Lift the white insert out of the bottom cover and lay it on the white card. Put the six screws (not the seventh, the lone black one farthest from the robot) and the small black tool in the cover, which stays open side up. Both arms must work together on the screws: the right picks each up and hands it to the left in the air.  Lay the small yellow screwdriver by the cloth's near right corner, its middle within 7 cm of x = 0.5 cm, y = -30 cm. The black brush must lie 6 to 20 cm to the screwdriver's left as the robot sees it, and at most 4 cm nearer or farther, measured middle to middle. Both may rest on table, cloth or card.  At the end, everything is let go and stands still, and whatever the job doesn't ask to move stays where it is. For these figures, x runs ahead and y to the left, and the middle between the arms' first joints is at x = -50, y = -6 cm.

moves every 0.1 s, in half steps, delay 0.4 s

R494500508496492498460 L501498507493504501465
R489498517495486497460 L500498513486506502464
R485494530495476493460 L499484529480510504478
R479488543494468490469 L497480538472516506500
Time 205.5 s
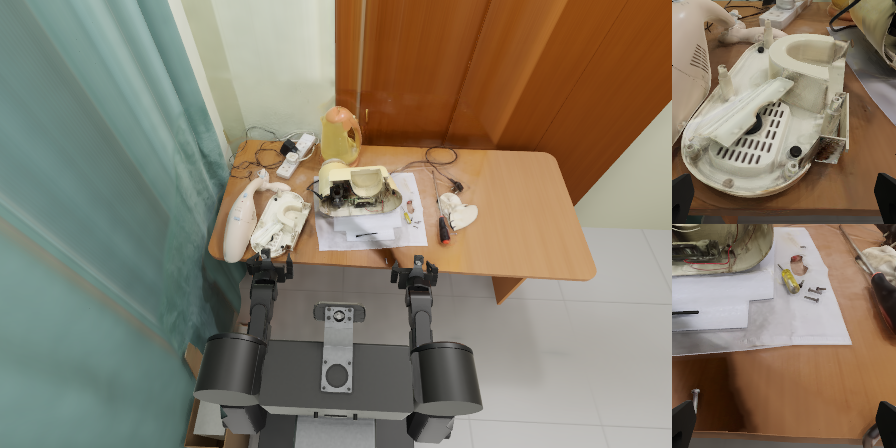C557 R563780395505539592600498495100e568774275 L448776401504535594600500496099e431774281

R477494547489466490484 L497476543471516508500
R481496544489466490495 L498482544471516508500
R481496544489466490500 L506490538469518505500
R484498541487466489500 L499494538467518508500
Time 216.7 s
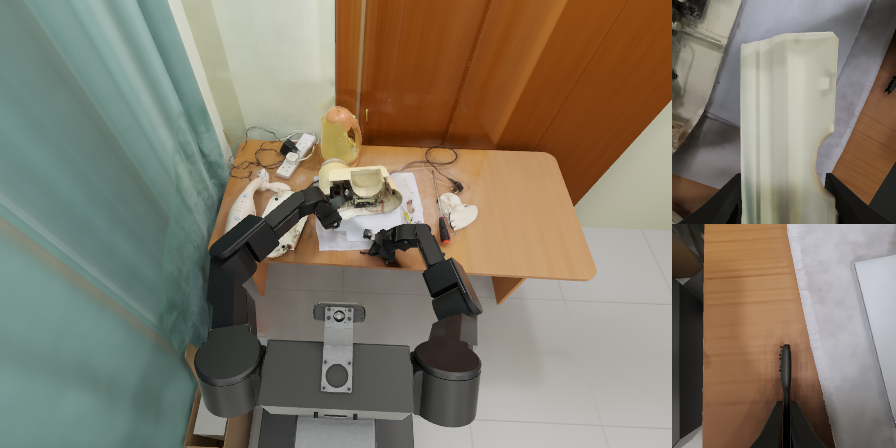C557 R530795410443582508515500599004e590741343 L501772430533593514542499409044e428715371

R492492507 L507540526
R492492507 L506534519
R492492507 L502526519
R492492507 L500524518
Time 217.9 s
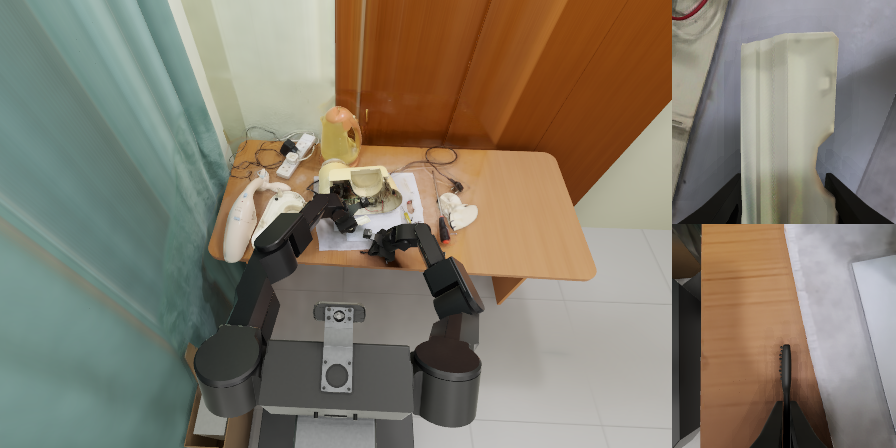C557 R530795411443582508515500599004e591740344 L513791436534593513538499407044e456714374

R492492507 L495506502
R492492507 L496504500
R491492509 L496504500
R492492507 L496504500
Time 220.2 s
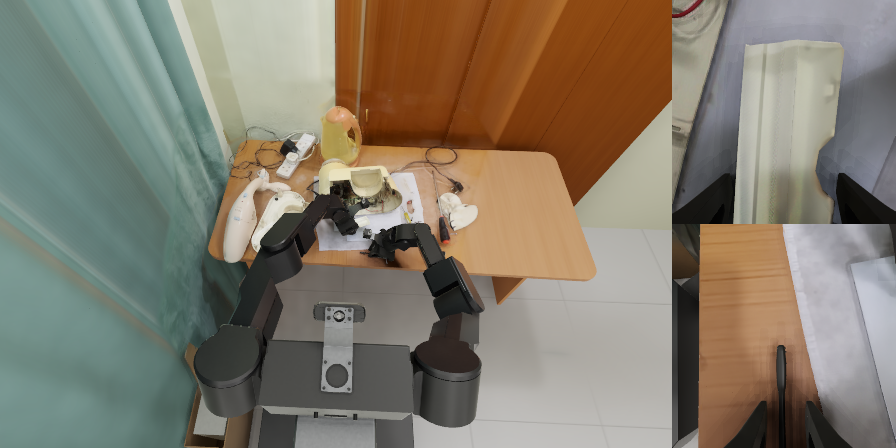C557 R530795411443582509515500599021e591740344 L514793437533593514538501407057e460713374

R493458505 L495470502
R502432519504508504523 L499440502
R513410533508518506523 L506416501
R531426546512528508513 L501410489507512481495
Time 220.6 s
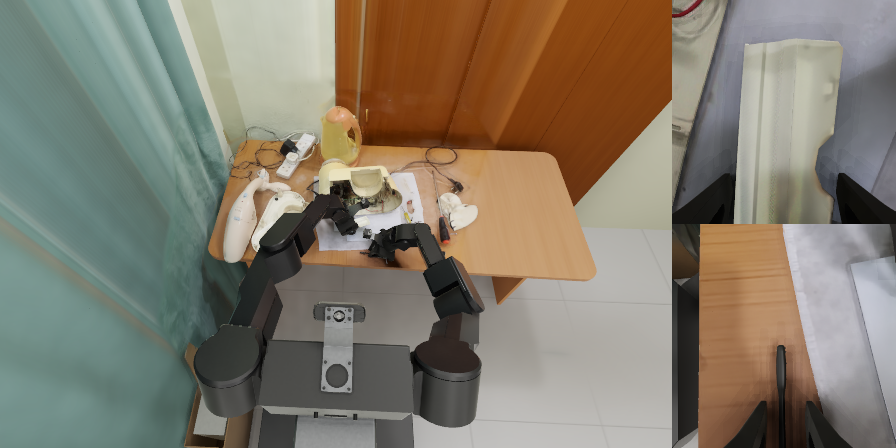C557 R530795411444582509515500599021e591740344 L513792437532594514538501407057e458713374

R539452548513532511500 L489416481512516470495
R523476527509518509500 L479448488507508481490
R523478527507520508500 L476476477505510480490
R528470543509530509500 L489482463508516470490
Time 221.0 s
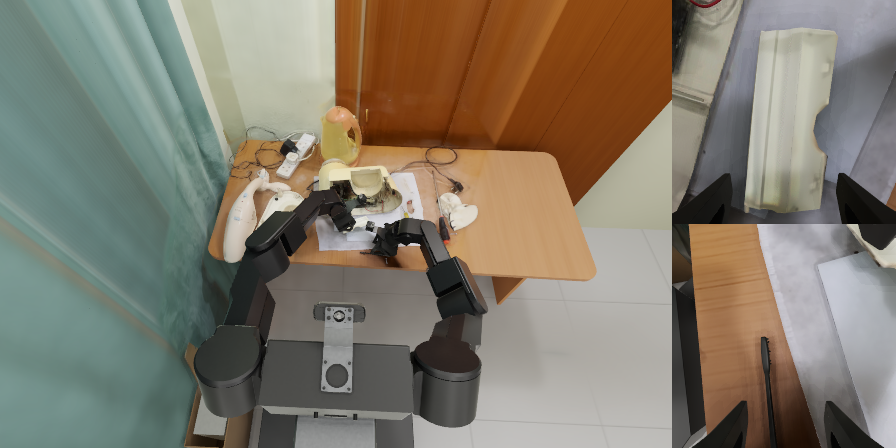C557 R534787414446583513526501597043e593739343 L511784436533594513539499408056e448714374

R538466550511536510500 L469478458508518466490
R543468548512536508500 L443478470509514469490
R541468547511536510500 L451474473509512469490
R540468546513536511500 L462474468511514470490
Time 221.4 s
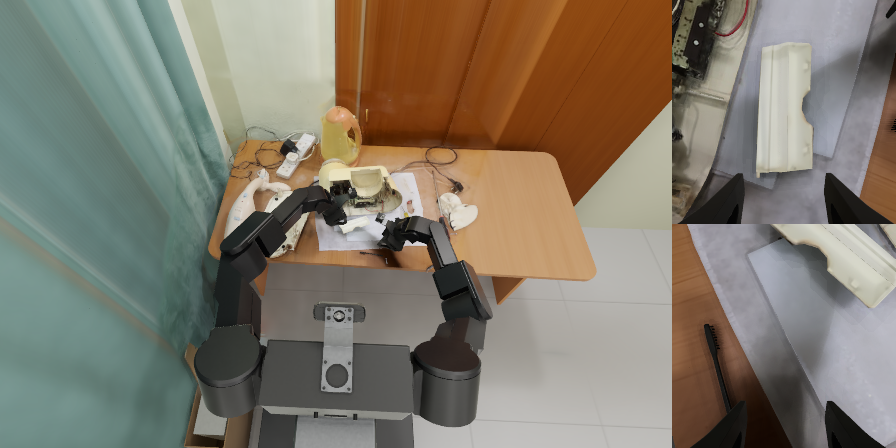C557 R541786420448581526544500590043e596740340 L507774433549586515531499405042e432714372

R541468549513536509500 L464476464511514470493e444522464
R537468547511536510500 L457478465508514470500e447520463
R536466549511536510500 L471486481504506482500
R532468552511534510500 L489494499
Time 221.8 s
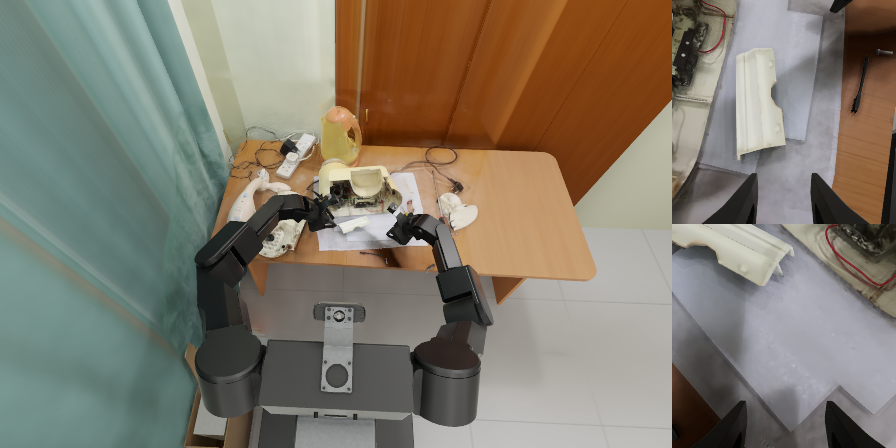C557 R551784429456579542567498574043e597743337 L498769427570570514521498402026e416718366

R522474546510530512500 L509490500
R516478544511528510500 L512492499
R515476541509522509500 L509492500
R500474527507510508500 L509492500
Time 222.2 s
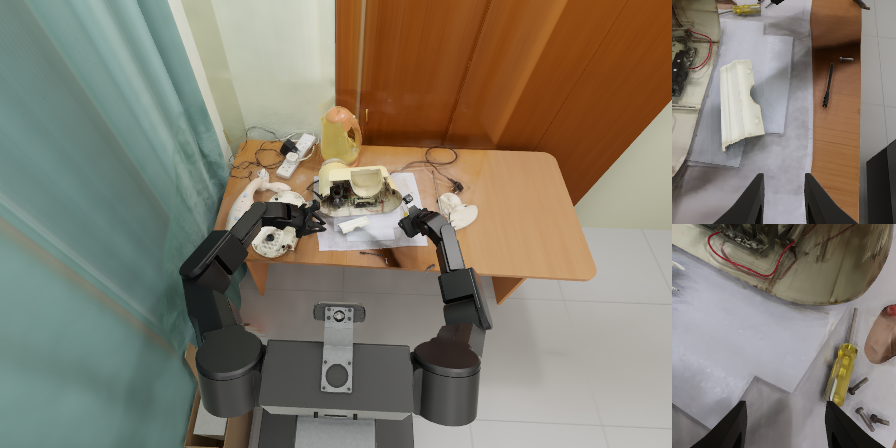C557 R562782438468576557585497552043e597744335 L491767421581558511514500401022e407721360

R494484522508506506500 L509494500
R491484522511504505500 L506496501
R490492520505502507500 L502498501
R488490519505502507500
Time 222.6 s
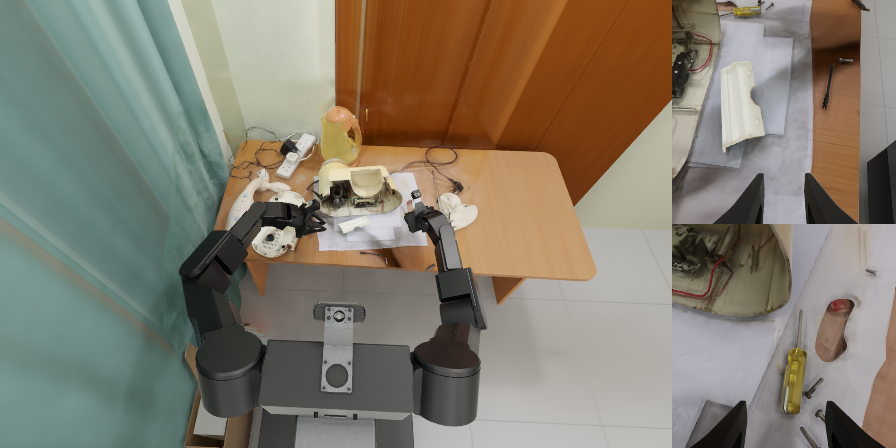C557 R568783442477574563593498536043e595745336 L491766421581558511513500401022e407721360

R490488520506502505500
R487482522509502504500
R487484522508502506500
R486482520508500506500
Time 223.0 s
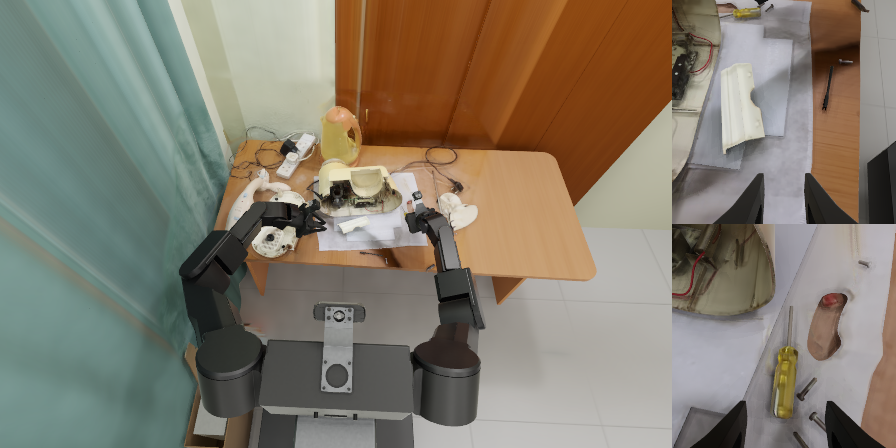C557 R570786443479574564594499533043e594746336 L491766421581557511513500401022e407721360

R486476520506500505500
R484470519507500504500
R483468521509498504500
R480466522509498504500
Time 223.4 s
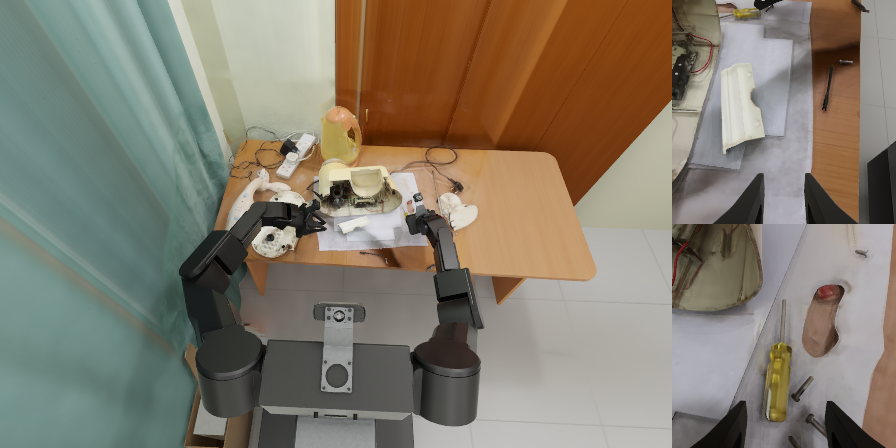C557 R571789444480573565595499531043e593746336 L491766421581557511513500401022e407721360

R481466520507498504500
R481466520507498504500
R487468518507498504500
R495480511
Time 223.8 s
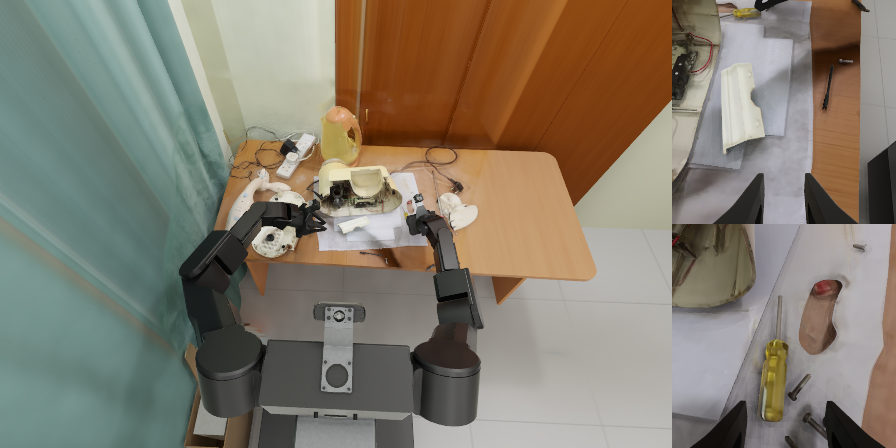C557 R571790444480573565595499530043e593746336 L491766421581558511513500401022e407721360

R500490504
R499496502
R499496502
R499496502
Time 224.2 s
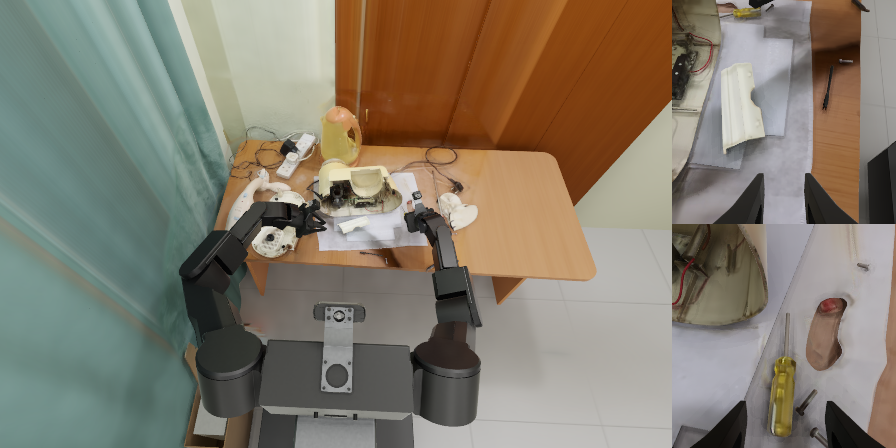C557 R569787446479572566595499531043e592746337 L491766421581558511513500401022e407721360

R499496502
hold
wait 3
R496504509500502500495
R491508518500504500495
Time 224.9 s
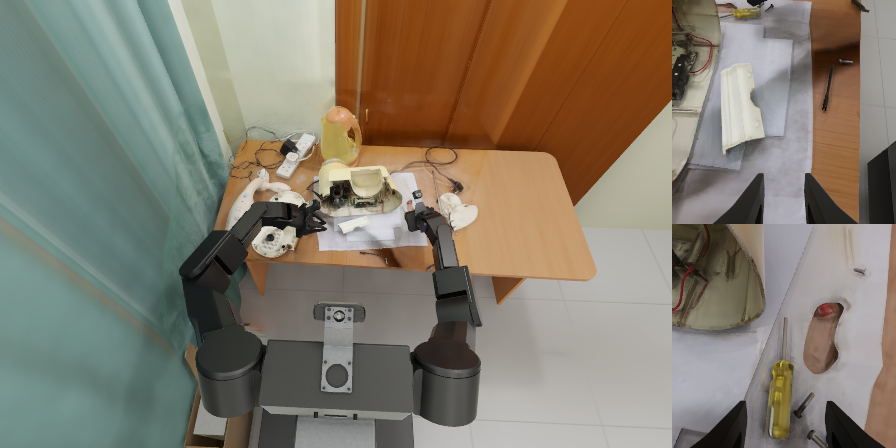C557 R569787446479572566595499531043e592745338 L491766421581558511513500401022e407721360

R484518528500506500490
R488530523497506501493
R493538514494504499500
R500540504495502497500
R501536498495502497500
R502536492495500497500
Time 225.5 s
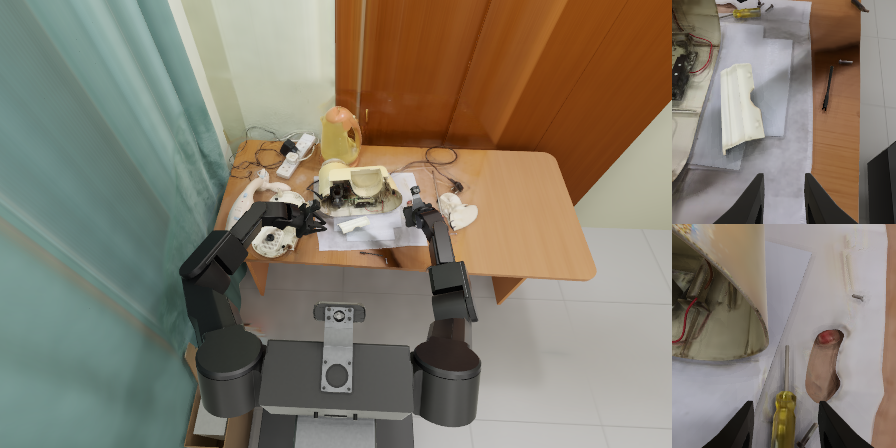C557 R567785451479569570596500529034e589744341 L491766421581558511513500401022e407721360

R499526493
R501526494
R500526496
R498530495
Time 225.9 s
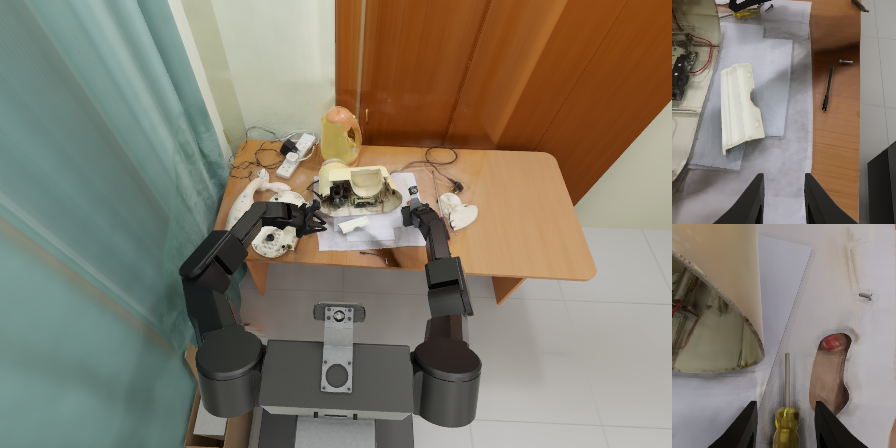C557 R567789453481569569596500527032e587742344 L491766421581558511513500401022e407721360

R499526493
R499520493
R500514496
R500514496
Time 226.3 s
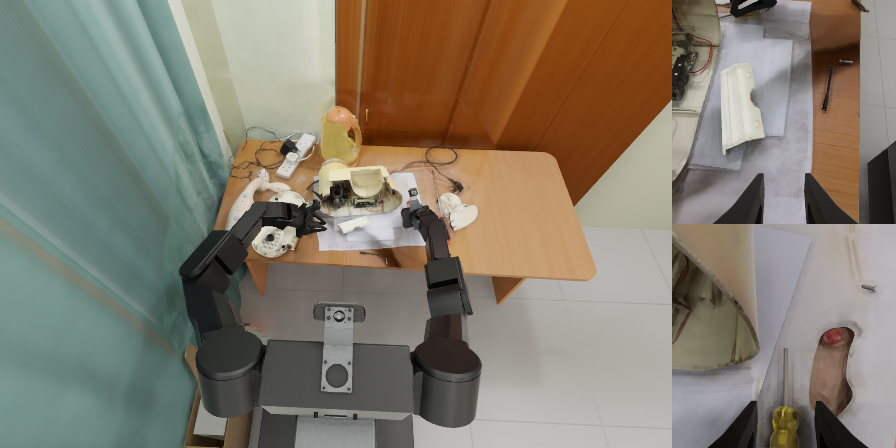C557 R567792453481569569596500527032e586742345 L491766421581558511513500401022e407721360

R500514496
R498510495
R499504497
hold
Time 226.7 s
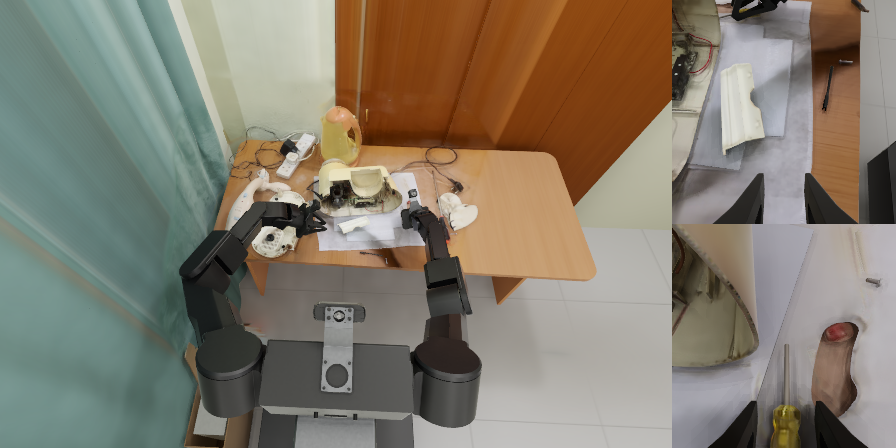C557 R567793453481570569596500527032e586742345 L491766421581558511513500401022e407721360

hold
R499504497498500499495
R500502500498500499495
R498500499500500500490
R500500500500502500490
R503500499500502500490
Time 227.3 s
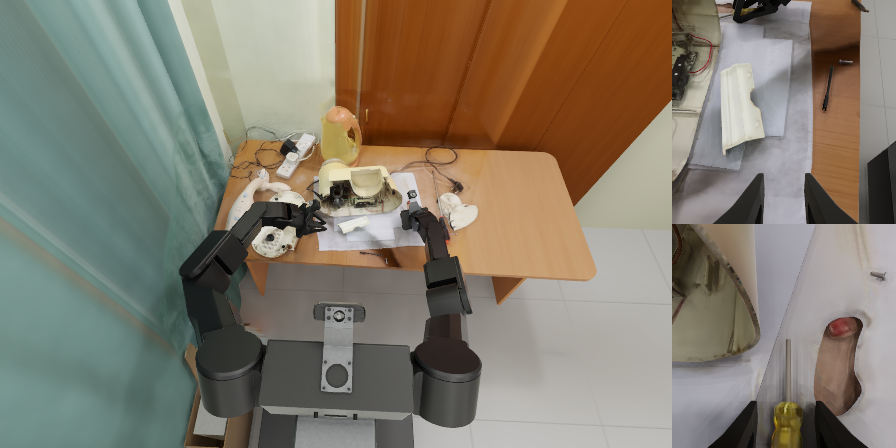C557 R567794453481570568596500527031e586742345 L491766421581558511513500401022e407721360

R501504498500500500491
R502504496500500500492
R503502499500500500495
R503500499500500500495
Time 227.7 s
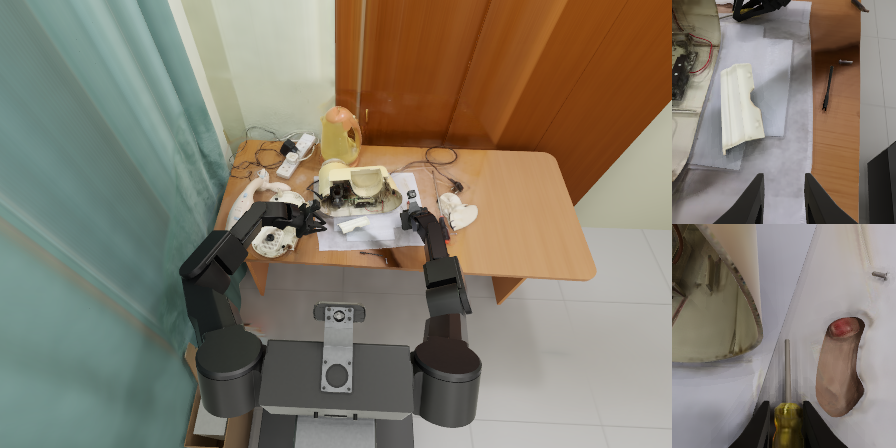C557 R566795453481571568596500527017e586742345 L491766421581558511513500401022e407721360

R504486500500500500505
R503472499
R502446492
R505428480
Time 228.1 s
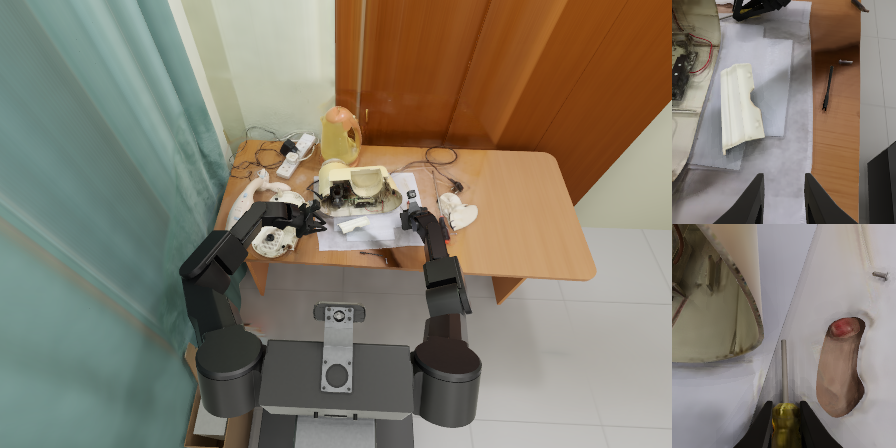C557 R566795453481571568596500527015e586742345 L491766421581558511513500401022e407721360

R511450454
R509472436
R506492429
R504494428
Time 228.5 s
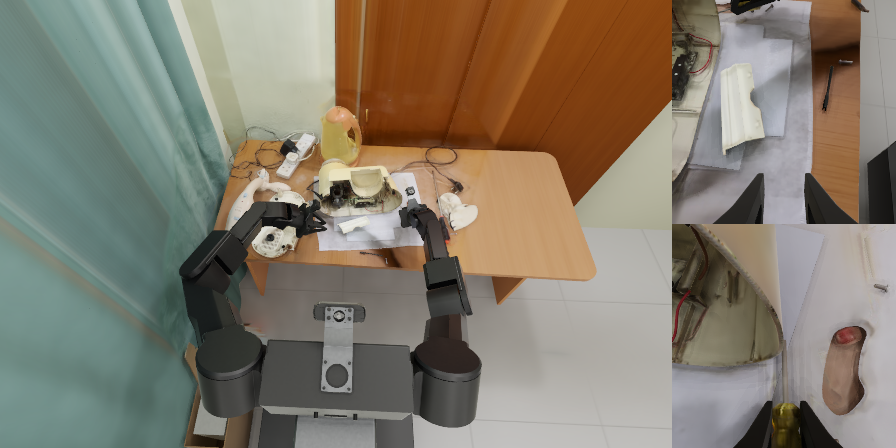C557 R565789452481572567596500528015e587744343 L491766421581558511513500401022e407721360

R507484432
R509486433
R509492428
R506492425
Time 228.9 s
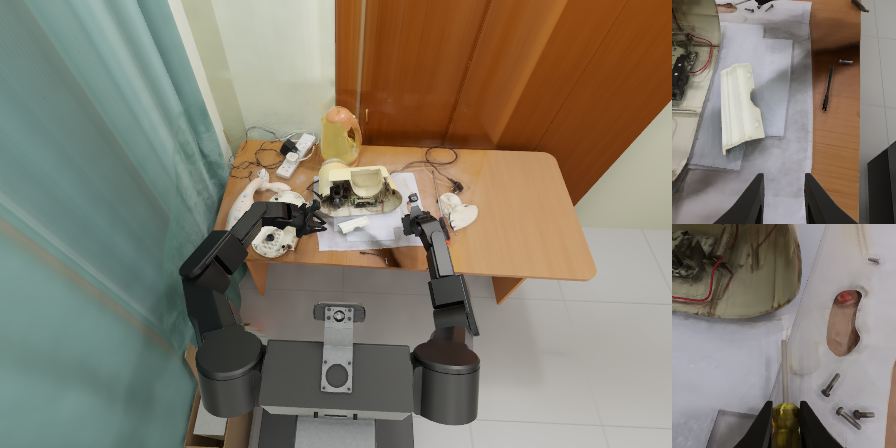C557 R565785440481572567596500527015e591751331 L491766421581558511513500401022e407721360

R506490429
R506498429
R506500434
R509506437
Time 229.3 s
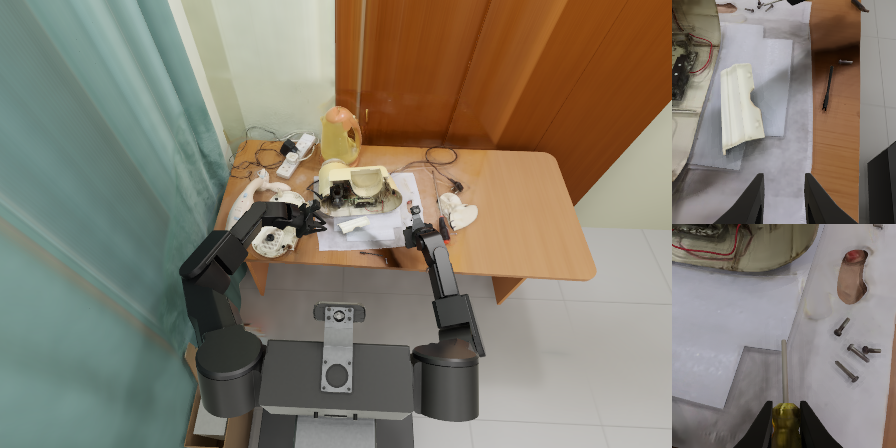C557 R565784427481571568596499527015e594757319 L491766421581558511513500401022e407721360

R509502464
R510510485
R511518496
R511530492
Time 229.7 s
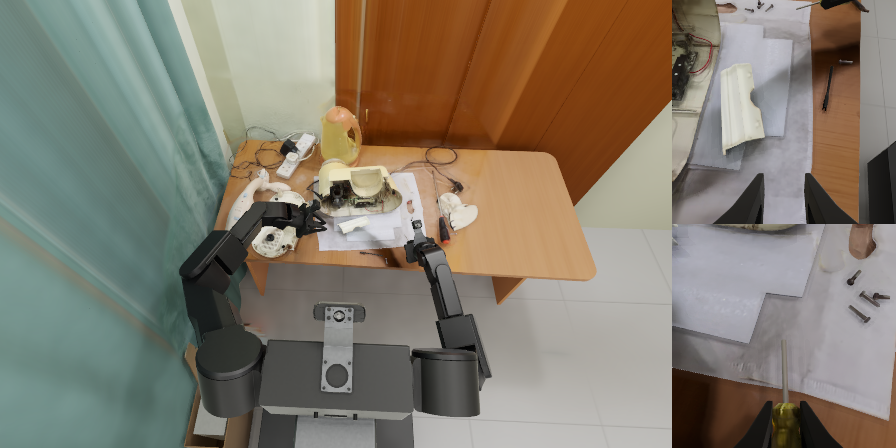C557 R565785414481571568596500528015e596760307 L491766421581558511513500401022e407721360

R510534489
R508534488
R506528492
R506526492
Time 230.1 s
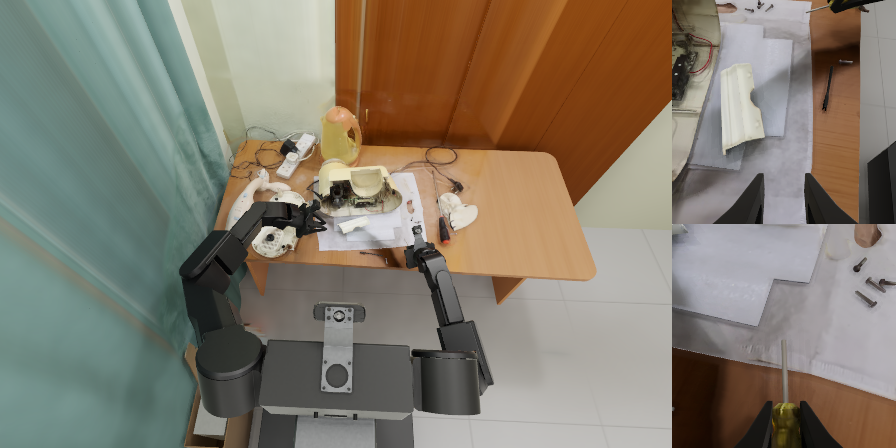C557 R564786411480569569596500528015e597761303 L491766421581558511513500401022e407721360

R504528493
R502530492
R500526491
R498520490
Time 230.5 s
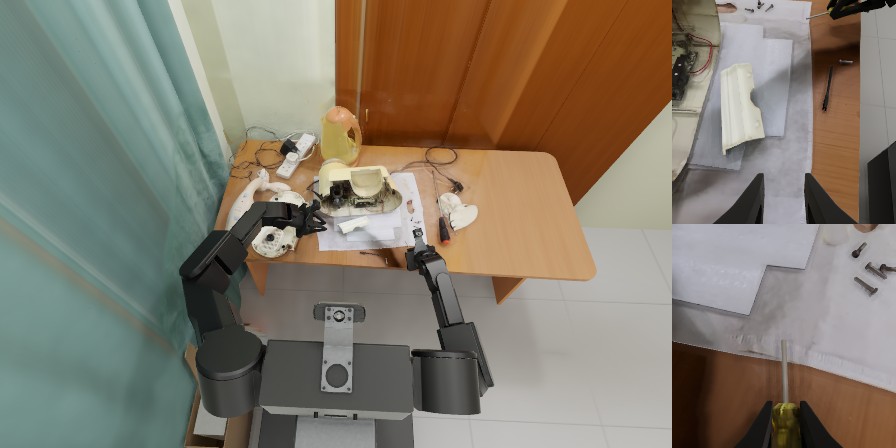C557 R566790411481569570596499527015e597761302 L491766421581558511513500401022e407721360

R495516491
R496512494
R496514494
R496510494
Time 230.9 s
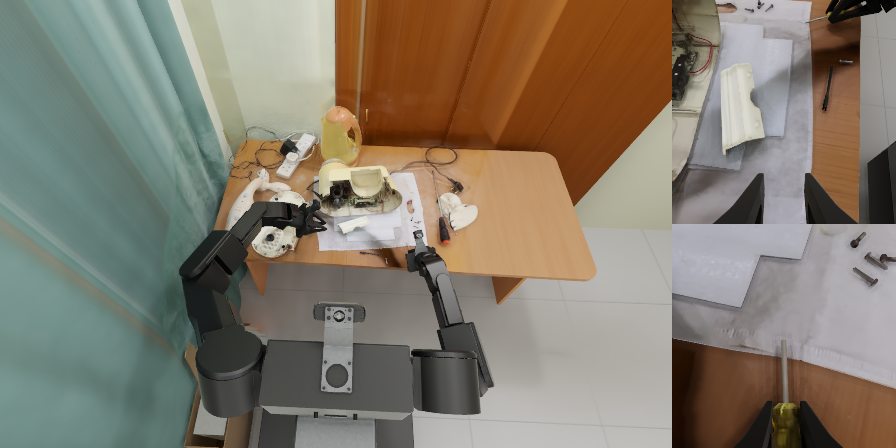C557 R567792411482570569596499527015e597761302 L491766421581558511513500401022e407721360

R496506496
hold
hold
hold
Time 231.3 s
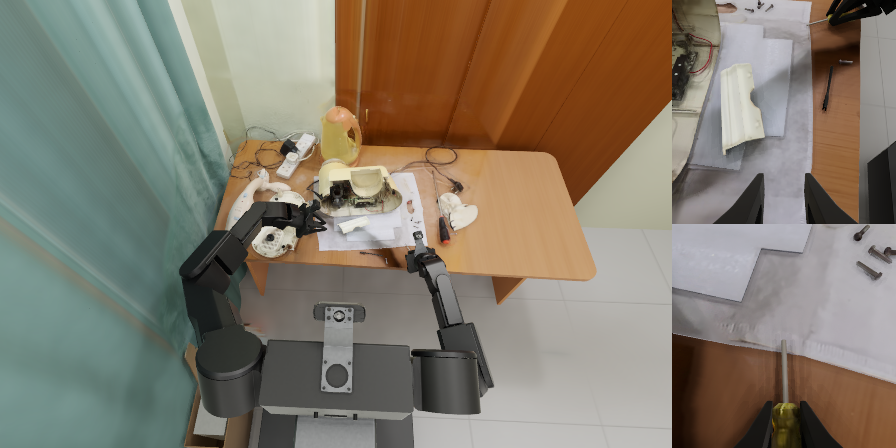C557 R566793410481570569596499527015e597762302 L491766421581558511513500401022e407721360

hold
R500498500500500500520
R500500500500500500520
R500498500500500500513
hold
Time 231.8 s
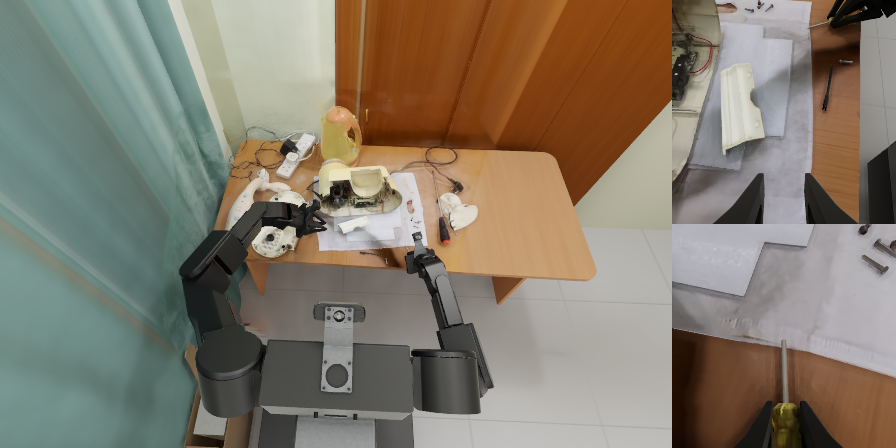C557 R566794410481570568596500527015e597762302 L491766421581558511513500401022e407721360

hold
hold
hold
hold
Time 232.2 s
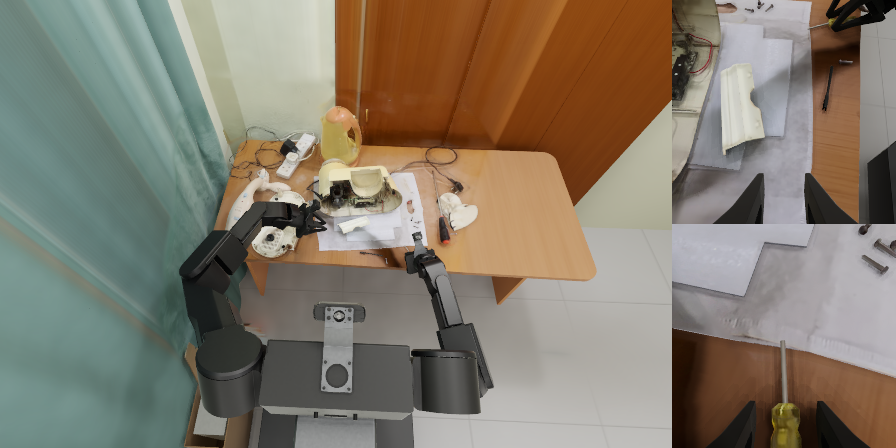C557 R566794410481570568596500527033e597762302 L491766421581558511513500401022e407721360

hold
R502486501
R502470501
R491444500
R484422501504502500500
R459436498506504501500
R437462491508506502500
R432482489504502504500
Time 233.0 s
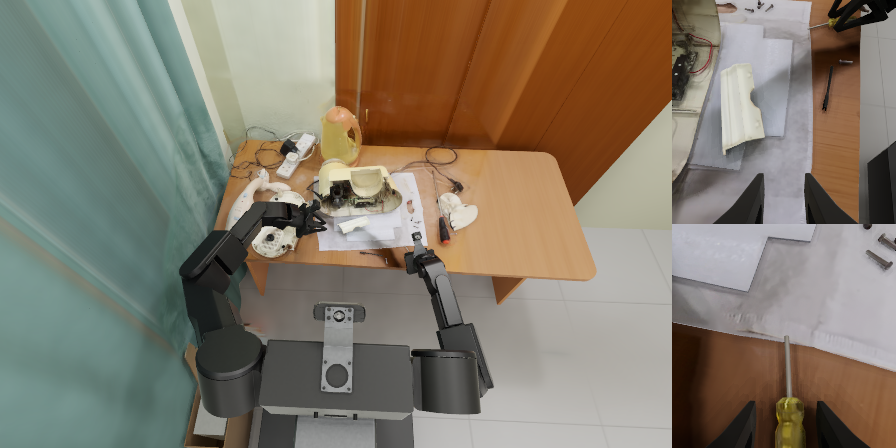C557 R565793409482573566596500527033e596762302 L491766421581558511513500401022e407721360

R435502479501500503500
R453506481
R449504481501502503500
R458502486
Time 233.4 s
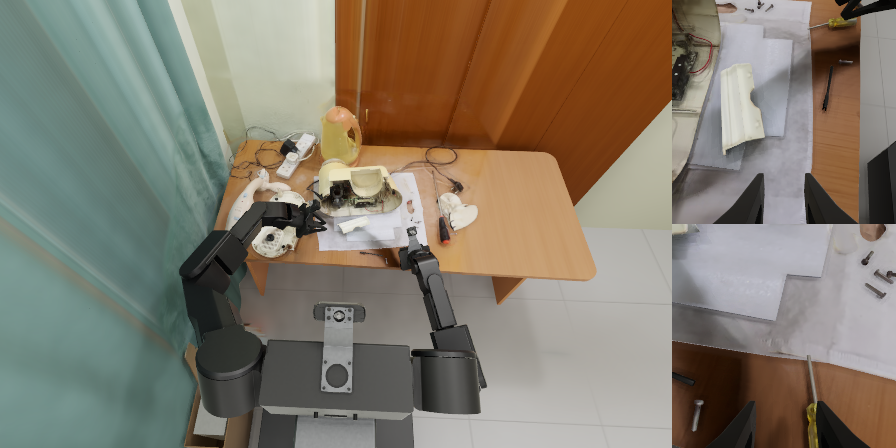C557 R558784408484571569597499523033e592764302 L491766421581558511513500401022e407721360

R473500491
R487506496
R495514497
R492520494
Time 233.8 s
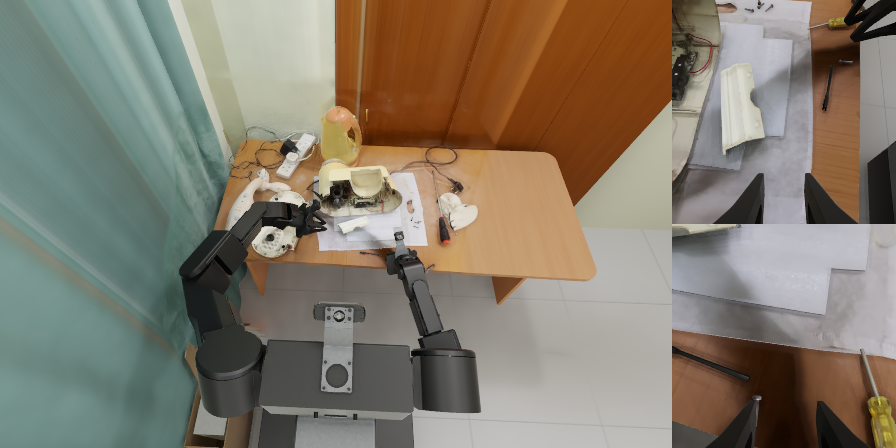C557 R549785404486571569598499521033e586768300 L491766421581558511513500401022e407721360

R492520494
R496522496
R496524496
R496522496
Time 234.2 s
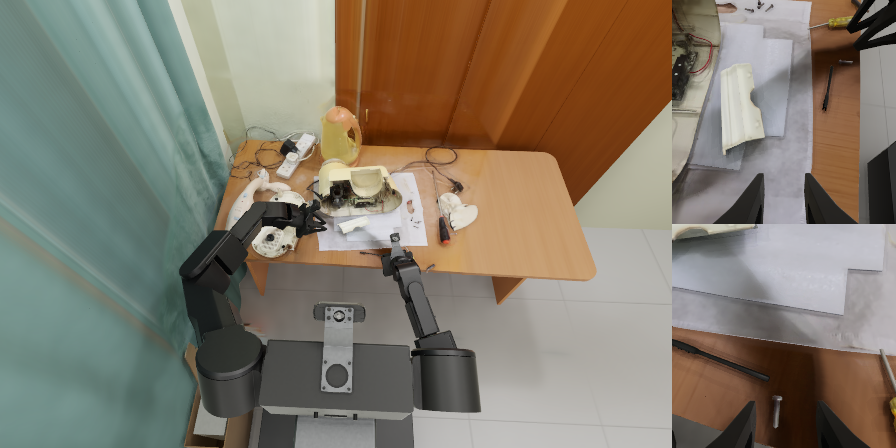C557 R546786404485570570598500522033e584769300 L491766421581558511513500401022e407721360

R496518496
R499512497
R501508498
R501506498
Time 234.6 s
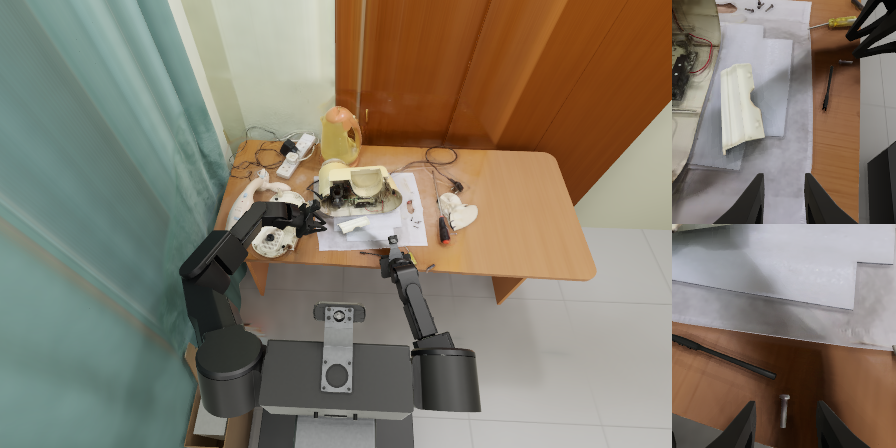C557 R545788403485570570598500522033e583769299 L491766421581558511513500401022e407721360

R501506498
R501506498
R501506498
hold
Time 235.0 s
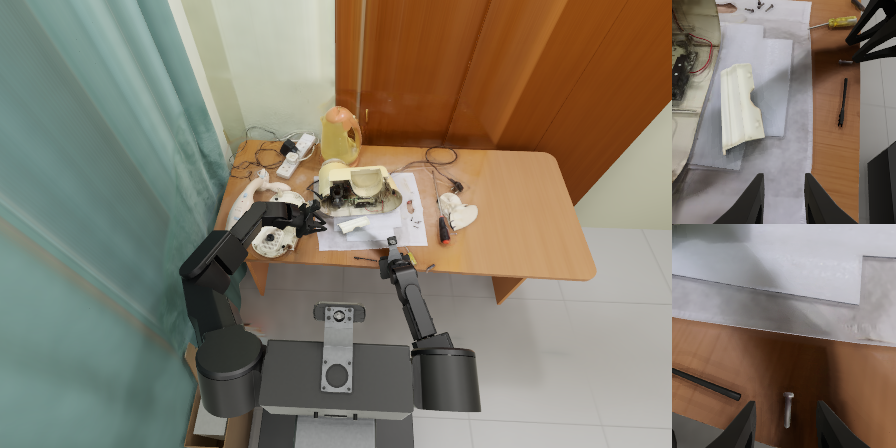C557 R544790403485570570598500522033e582769299 L491766421581558511513500401022e407721360

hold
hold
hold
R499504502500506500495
